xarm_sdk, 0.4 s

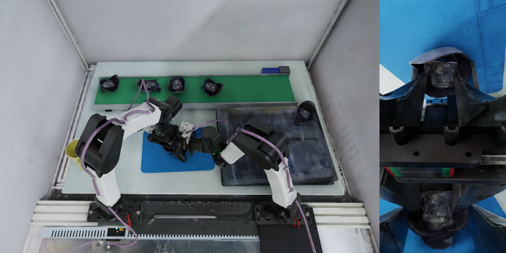R 273 94 30, 28 93 -25, 96 -29 1, 76. L 269 101 49, 4 3 -100, 95 -32 3, 39. Camera -173 9 950, 50 2 -86, 1 -100 -2
right.set_servo_cartesian([272.8, 93.8, 30.1, 176.8, -75.7, 76.3])
right.set_gripper_position(760)
left.set_servo_cartesian([269.3, 100.6, 49.5, 178.4, -2.2, 71.6])
left.set_gripper_position(388)

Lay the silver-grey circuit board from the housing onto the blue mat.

right.set_servo_cartesian([271.6, 92.2, 27.1, 179.7, -74.7, 73.4])
right.set_gripper_position(623)
left.set_servo_cartesian([273.4, 139.5, 119.3, 181.1, -6.8, 71.2])
left.set_gripper_position(279)
